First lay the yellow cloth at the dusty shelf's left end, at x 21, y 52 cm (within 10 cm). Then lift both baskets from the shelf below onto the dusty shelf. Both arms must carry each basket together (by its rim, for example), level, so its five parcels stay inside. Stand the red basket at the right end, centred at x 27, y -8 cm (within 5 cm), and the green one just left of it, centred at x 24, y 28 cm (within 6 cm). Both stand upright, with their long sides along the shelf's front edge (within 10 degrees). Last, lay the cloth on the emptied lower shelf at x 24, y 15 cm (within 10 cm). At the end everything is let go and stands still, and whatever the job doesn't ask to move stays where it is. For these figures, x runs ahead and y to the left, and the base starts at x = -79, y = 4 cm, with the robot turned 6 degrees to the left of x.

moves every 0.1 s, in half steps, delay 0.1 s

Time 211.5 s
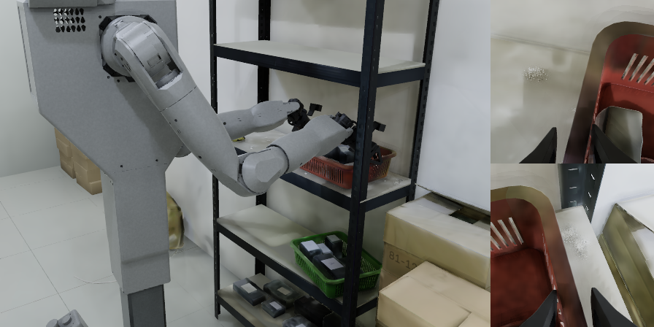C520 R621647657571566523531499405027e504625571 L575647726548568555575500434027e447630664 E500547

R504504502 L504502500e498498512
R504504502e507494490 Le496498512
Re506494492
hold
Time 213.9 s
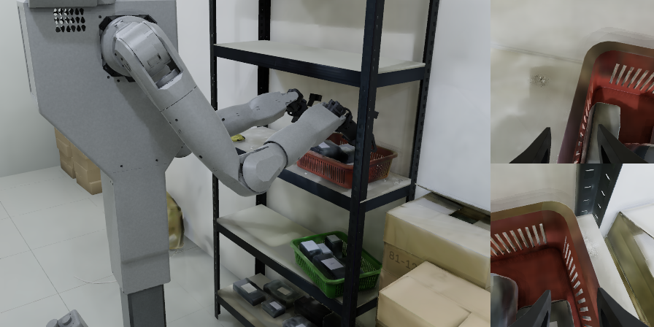C520 R615637661572566524532500405037e504625571 L574636723549567556575500434036e447629663 E500547

R497494501e506494492 L497498501
R501494498e509492491
R503492499 L497498501
R506488497 L497498501
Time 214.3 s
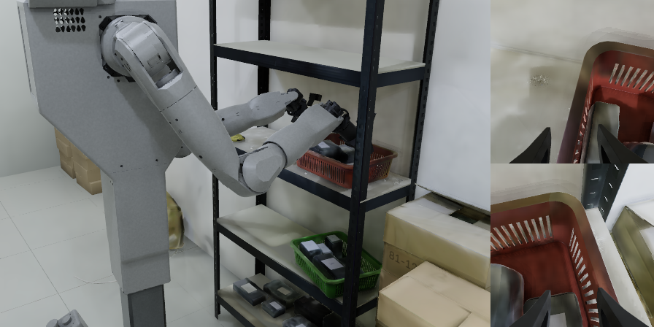C520 R613639662570567524533500405037e503626571 L574636723549567556575500434036e447629662 E500547

R507488495
R505490498
R503492499 L500496500
R502494501
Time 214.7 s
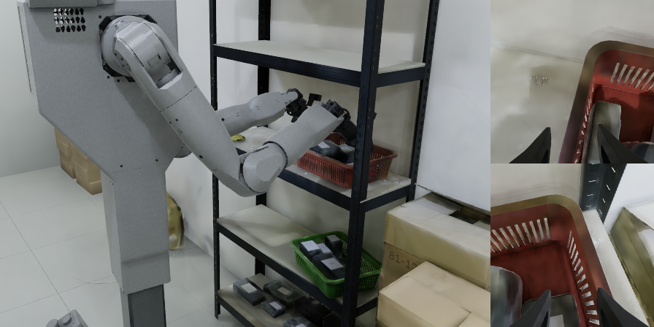C520 R613638662571566524532500405037e504625571 L573637723548567556575500434036e447629662 E500547

hold
hold
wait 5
R477498488500498500500 L475498487503504499500
R456498476501496498500 L453498473503508499500
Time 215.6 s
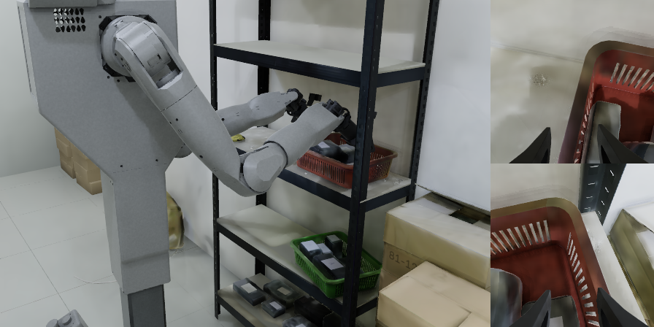C520 R613636662572565524532500405037e502626569 L573635722549567556575500434036e444631662 E500547

R439504465502496496500 L437506462503510499500
R432522457500496500500 L431514463503510499500
R432524457500496500500 L431514463504510497500
R432518461499496497500 L431510463504510497500
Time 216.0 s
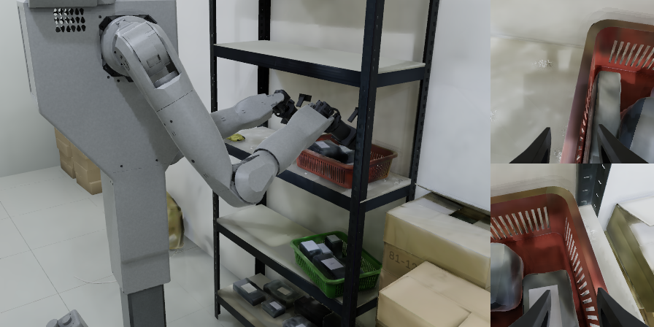C520 R602636655573563527534501406037e496631560 L561636714554564554571499429036e432637659 E500547

R434508462 L431506463504510497500
R437508462501496498500 L431506463504512497500
R437510462501496498500 L431508463504512497500
R435510461499496497500 L430508465504510500500e418516483
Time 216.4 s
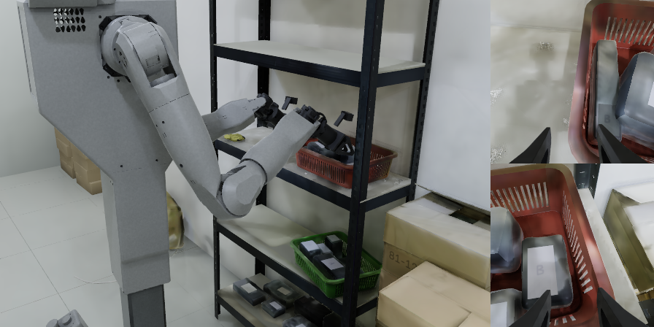C520 R590636648574561529537501407037e488635550 L548636707560562551565499424036e417642658 E500547

R435514461502496496500 L430510465504510500500e419514482
R434514462502496496500 L433512460503510499500
R436528459501496494500 L437520457501512498500
R438536460502496492500 L436530468503510499500
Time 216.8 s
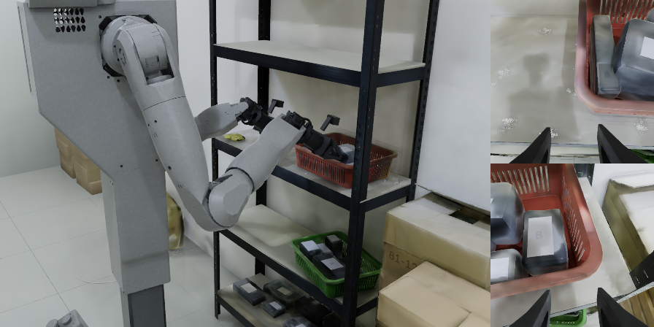C520 R579637641576557532538501408037e479636538 L536638699565560547559500420036e402645656 E500547

R446552464504498488500e431504438 L444542477503508499500
R451568469505498487500e425504449 L453552482502506501500
R459580478507500488500 L468560487e446496498
R467586485507498488500 L476562494498502504500e462496495
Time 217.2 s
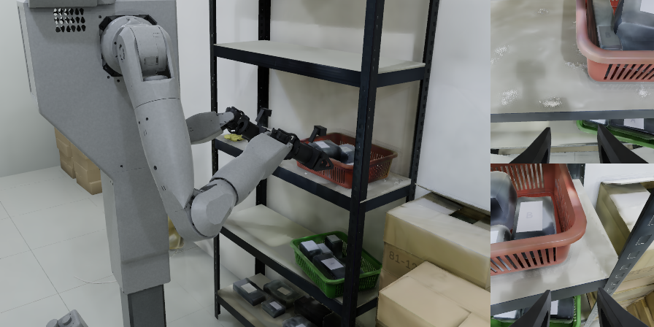C520 R571646635582546535539501408037e469637527 L527646696567558545556500417036e388646658 E500547

R480584487503500486500 L486566497
R491582484504502484500e456504493 L491566500498502504500
R493580487506502485500e457508504 L493568505
R487582491508502486500 L494568503500500504500
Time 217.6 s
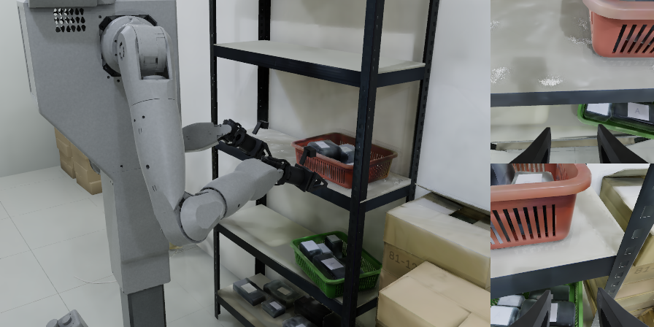C520 R571660632588532535538499407037e462637524 L526658696567560544556499417036e384645658 E500547

R480586496505500487500 L493568501497500505500
R483584493506500485500 L494566499
R490580490506502485500 L495564502498502504500
R489580492506502485500 L492566502
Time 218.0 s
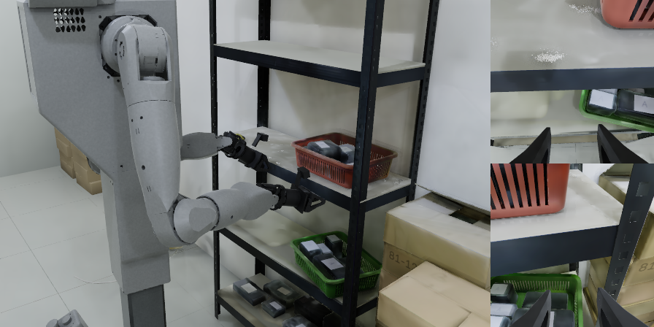C520 R569675631591520536537500407037e457639526 L525671696565562543556499417036e382645659 E500547

R489580494507502483500 L492568502500500504500
R487580500507500483500 L492566502500500504500
R489578499506500485505 L496566500497502505500
R494570499507502483505e489514558 L495564502
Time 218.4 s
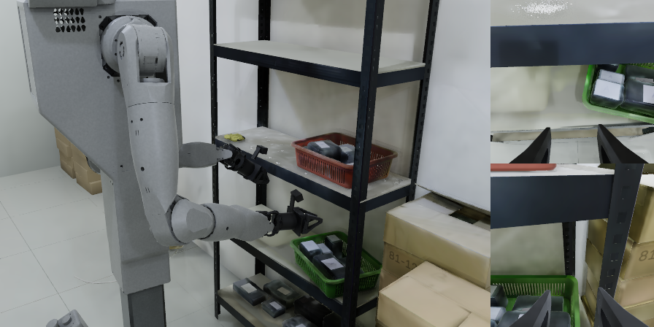C520 R566691629593507536536500407038e455641533 L523684697563565542556500417036e381645660 E500547

R496570500507502483500e494514567 L494564503
R492576502508502486500 L495564504498500504500
R492574502507500483500 L495564504
R495570502507500483500 L496562503498500504500
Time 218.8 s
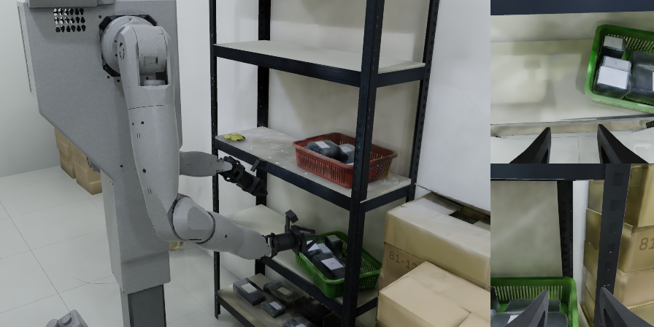C520 R566705627593492535535500406041e455644545 L522697698562566542556500417036e382645660 E500547

R496570503507502483500 L496562503
R498562508503502490500 L497562501498502504500
R493544512503500490500e460544574 L500538500
R492546507500500496500e444562558 L500542500
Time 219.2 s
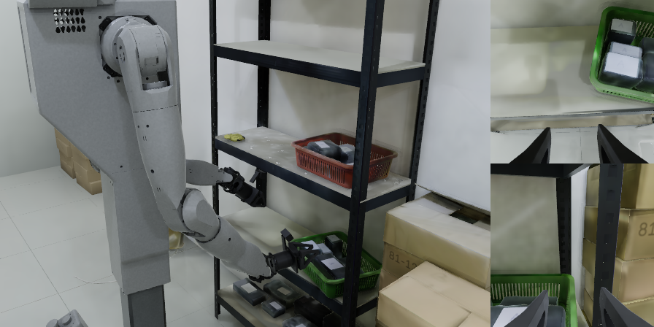C520 R566715628592483535535498406041e457647559 L521708698560569541556500417036e383648661 E500547

R487546495503504495500e446568532 L500534500e497562489
R465550506507500495500 L497526501e495564488
R467562507501498498500 L494544499498500504500
R485548499500500496500 L499538493
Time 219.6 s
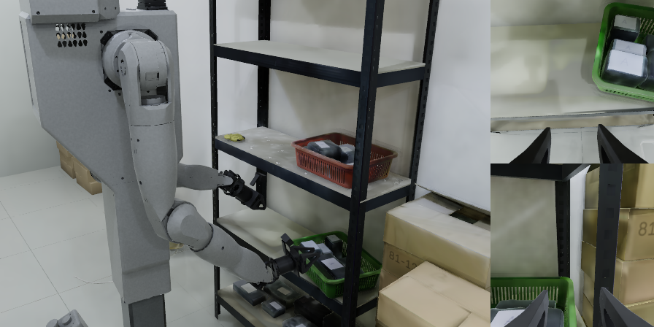C520 R564721628592479533534500406041e451657562 L521710699561568541556500417036e382657660 E500547

R498530499504500493500e501564469 L500528496
R502516496507500490500e500564462 L501514498
R498542490499500493500 L499534502
R500544487499502493500 L497538501
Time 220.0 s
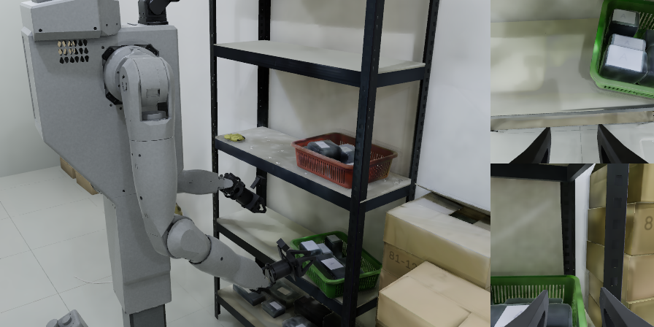C520 R565723628591473532533500406041e451667558 L522713699561568540555500417036e381667659 E500547

R493538496504498493500e505564464 L496532500
R488550496500500496500e522562455 L496544500498500504500
R496542491499500493500 L499536502
R507532488502498492500 L500526500
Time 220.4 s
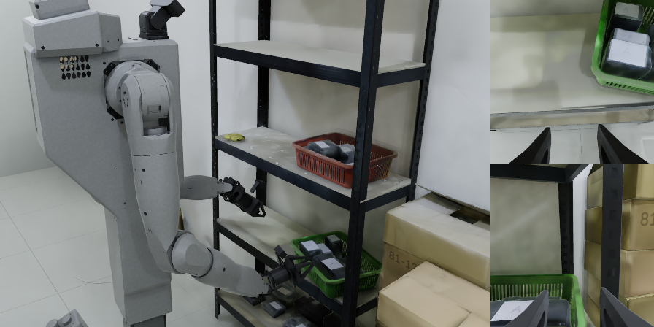C520 R562731628590471532533500406041e453676553 L521719699559570540555500417036e381677659 E500547

R506542492501500494500 L502540501
R499542497504500493500 L503534499
R494562494499504497500e532558474 L500556500e500564521
R495546502500500496500 L500544500e499564522
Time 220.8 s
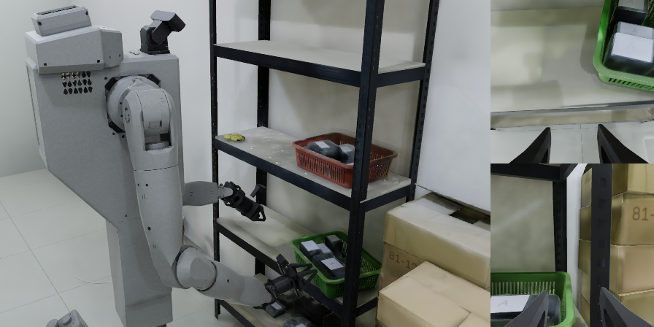C520 R562735626590467529531500405041e455686548 L521724699559570540556500417036e381687659 E500547

R506526501502496492500 L501526503
R523522492501502503500 L512528511501504503500
R516538500495502518500 L528540508
R510528512491502529500e467514494 L535538507499506502500
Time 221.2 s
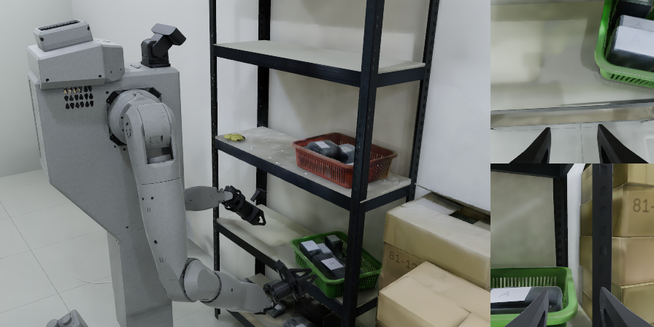C520 R566741625591470529531500405041e457692544 L523729700559571539554500416036e383694663 E500547

R507508517490500531500e459508487 L532524504500506500500e526504537
R500502516494504533500 L534514505501506498500e524502540
R494510520492500532500 L533512511503506499500
R503508511490500531500 L532510517503506499500
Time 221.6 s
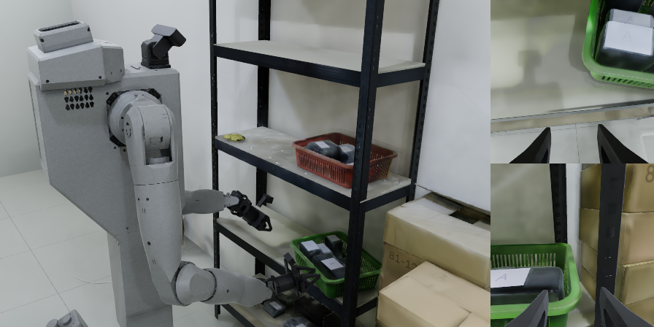C520 R568741630595492529530501404041e454693542 L529733699561571535551499414036e388694668 E500547

R508504506490500531500 L531514510
R513500505490502531500 L531516505502506501500
R510500510490502531500 L533516506502506501500e529500531
R509502514492502532500 L535512507500506500500e528498533
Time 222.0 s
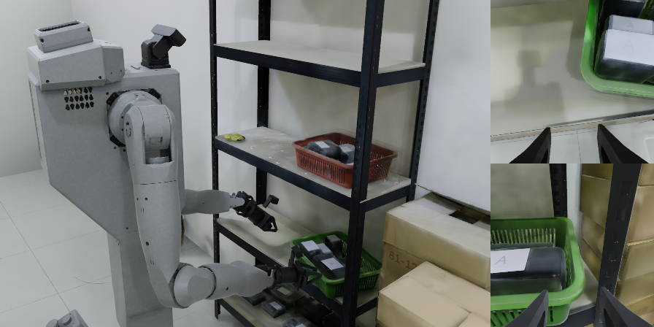C520 R570742631595516527528500404041e454692539 L535736700562571534548500412036e393693672 E500547

R510500515493502530500 L532512513500506500500
R517500518493502530500 L537514520
R526498523493502530500 L543514516503504499500
R542494532495504531500 L555516516
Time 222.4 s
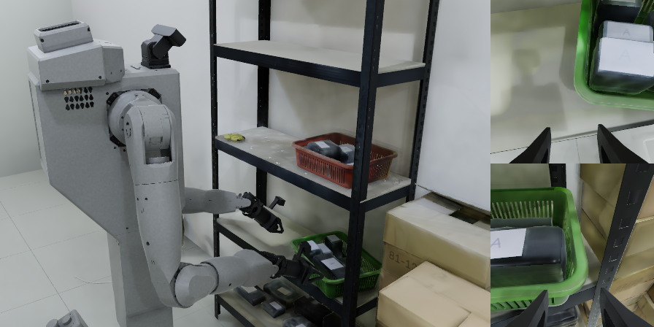C520 R573744633589539524527499404041e457692542 L542738703562571532545500411036e400692676 E500547

R551492541496504529500e535508566 L565514519501504498500
R559492547495504527500e543506580 L573512525e570488526
R558496549497506528500 L573508528501504498500
R558500549497506523500 L574506531
